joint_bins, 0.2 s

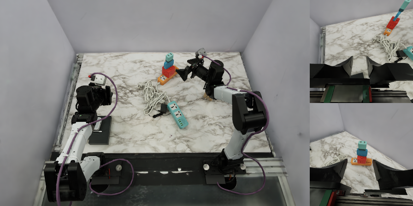R joints 9 105 59 44 -35 -3, 495 -124 199, 72 69 -3, 69 -72 2, 89. L joints 1 58 34 4 15 5, 338 275 182, 91 -23 -35, -24 -97 0, 45. Camera -168 41 960, 49 -1 -87, -1 -100 0

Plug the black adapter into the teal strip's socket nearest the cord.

128 128 128 129 128 130 254 128 127 127 129 128 127 128
